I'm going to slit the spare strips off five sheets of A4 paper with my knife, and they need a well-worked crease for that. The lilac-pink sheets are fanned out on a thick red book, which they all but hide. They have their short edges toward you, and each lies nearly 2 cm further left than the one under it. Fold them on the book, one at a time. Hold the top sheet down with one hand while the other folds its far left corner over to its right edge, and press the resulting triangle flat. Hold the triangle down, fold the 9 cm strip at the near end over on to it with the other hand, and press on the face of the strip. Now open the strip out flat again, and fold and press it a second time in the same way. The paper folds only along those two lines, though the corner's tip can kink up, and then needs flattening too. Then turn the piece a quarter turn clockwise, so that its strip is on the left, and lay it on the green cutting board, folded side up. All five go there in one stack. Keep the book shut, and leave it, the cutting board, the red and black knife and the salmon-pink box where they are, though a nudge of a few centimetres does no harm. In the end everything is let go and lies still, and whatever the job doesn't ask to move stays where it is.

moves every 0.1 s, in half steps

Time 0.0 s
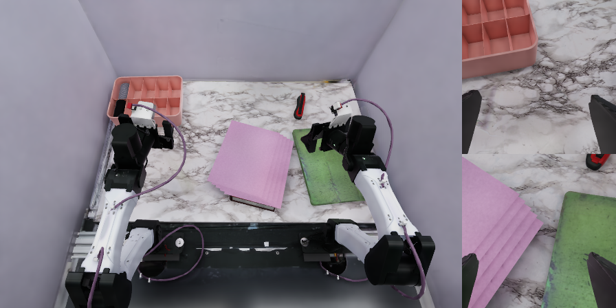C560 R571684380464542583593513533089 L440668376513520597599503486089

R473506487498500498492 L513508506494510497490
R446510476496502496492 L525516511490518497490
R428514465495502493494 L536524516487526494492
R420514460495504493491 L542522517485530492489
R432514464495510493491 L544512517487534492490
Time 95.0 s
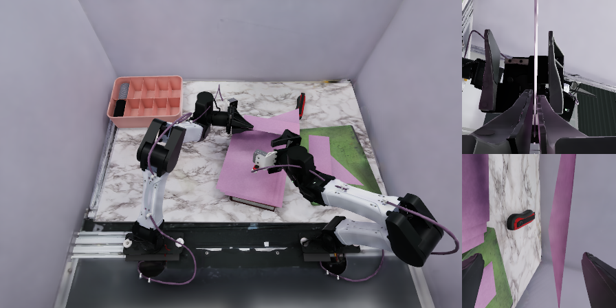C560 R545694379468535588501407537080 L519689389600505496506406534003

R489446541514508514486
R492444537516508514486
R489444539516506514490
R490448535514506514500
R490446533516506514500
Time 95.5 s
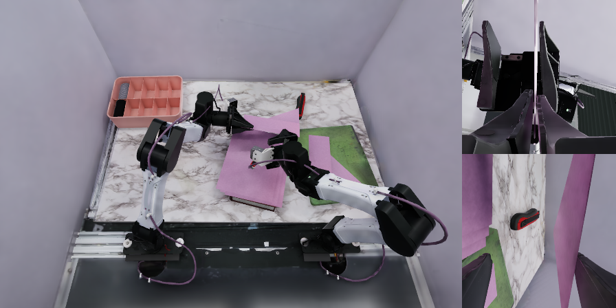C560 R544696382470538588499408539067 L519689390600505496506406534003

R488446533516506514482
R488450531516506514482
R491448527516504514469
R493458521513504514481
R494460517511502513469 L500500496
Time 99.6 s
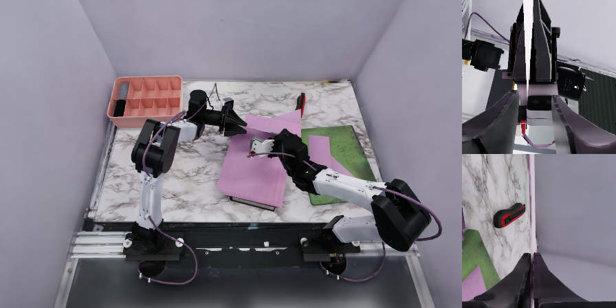C560 R545690387478531593508406533003 L511686387599504490507406534026

R560518483492556497498 L435536523507486513500
R571524482490562497498 L452546515510486517494
R577530479489566495498 L456554513512486520500
R581532475489568495498 L456556513514486520494
R580530473489568493498 L450556518514484520500
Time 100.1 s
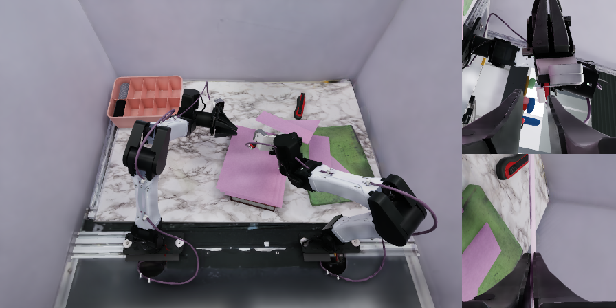C560 R555692385508535593518407533003 L504690385599510491513405529018

R580530469489568493498 L449554522516484522495
R582528467491568491498 L451550522518484522500
R585528464491570491498 L451548522521484525495
R589528462491570489498 L451550520521484527500
R591526462489570489498 L449552520521486527495
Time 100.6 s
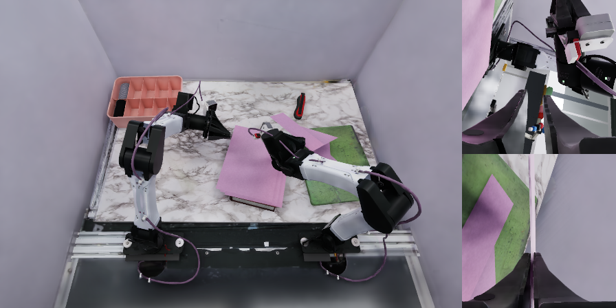C560 R564696383539541583529409531003 L498696385598518495519404521011

R595524459489570487498 L447552520519486526500
R596522457490570485498 L446554518519486528500
R594518453490568483498 L446554516519486528500
R588514452490564481498 L448550516519488528500
R582508451492558481498 L452546515517488526500
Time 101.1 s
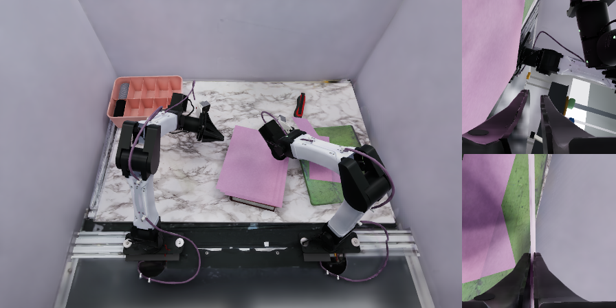C560 R575701381564546562539412525003 L492700385596526499526404513008

R572500454492548479498 L454546513513490524500
R555492460494532479498 L462540514510490521500
R548488465496526479498 L462538512506490519492
R542486471496522479498 L464536512506490519492
R541486477496522479498 L464536512506490519500
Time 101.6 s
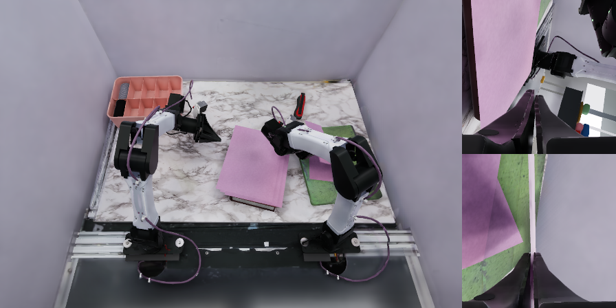C560 R582704377577547544544412518003 L489703385595532502531405506000

R543488479494522479498 L463536510504490519500
R543488477492520479498 L463538510504490519500
R541486477492518479498 L463540508502490516500
R533484480492514481498 L465538508502490516500
R526484481494508481498 L469536506500490514500
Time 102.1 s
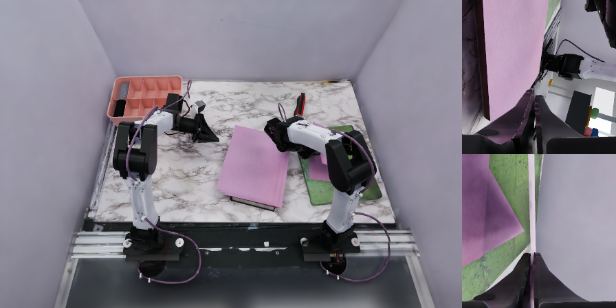C560 R586705376582546534545411513003 L488704386594534504534406503000

R522484484494504483498 L471534507498492514500
R520484484494502483498 L473532507496492514500
R520484486492500483498 L473532507496492514500
R520484486492500483498 L473532509496492514500
R520484488492500483498 L477528509499492512500
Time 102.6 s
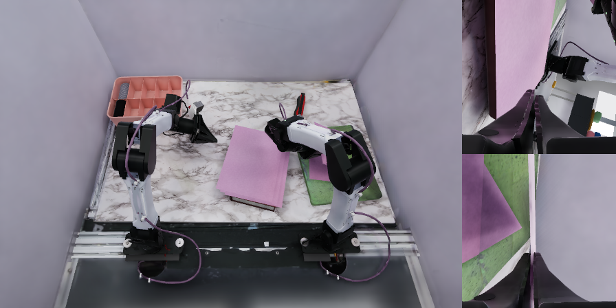C560 R587704375583545533543411513003 L485706386593537506537407504000

R515488492494498485498 L485522506497494508500
R511492493495498489498 L494516501
R504496496497498494498 L500512498
R502500496 L500510496
R500502496 L500508496
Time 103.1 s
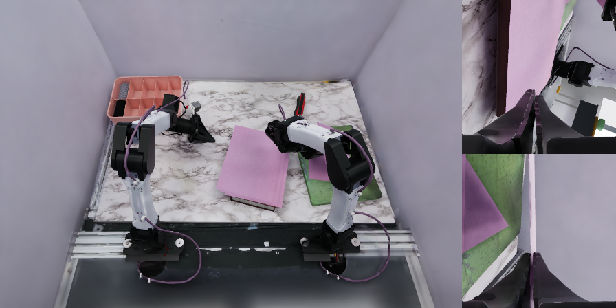C560 R589702374585540533538409515003 L484707387591540508540408504000

R500504498 L502508496
R500506498 L502506498
R500506498 L502504498
R498504498
L502504500
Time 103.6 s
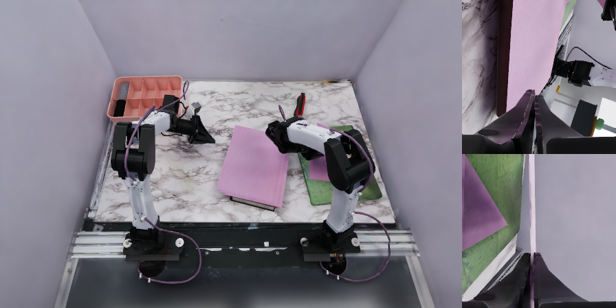C560 R589702374586540532537408516003 L484708386591540507540408505000

hold
hold
hold
hold
hold
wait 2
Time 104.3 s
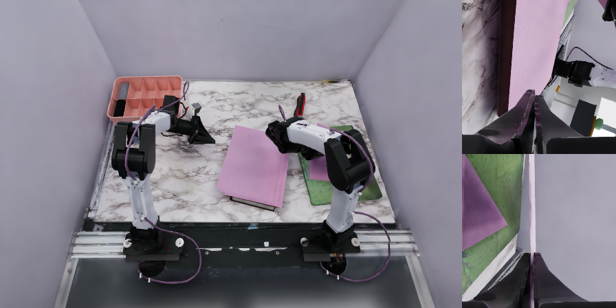C560 R589702374586540532537408516003 L484709386591540507540408505000

hold
hold
R500522502500500504498
R502544502499500506498
R502562500497500508498
R502572502497500508498
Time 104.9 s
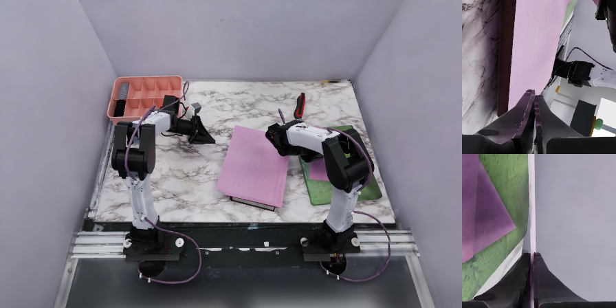C560 R589708374585541532538409516003 L484708387591540507540408506000

R492562515498502516514
R481552526501504524512
R481542524502508538521
R482536518502510549511
R484536514502512555517
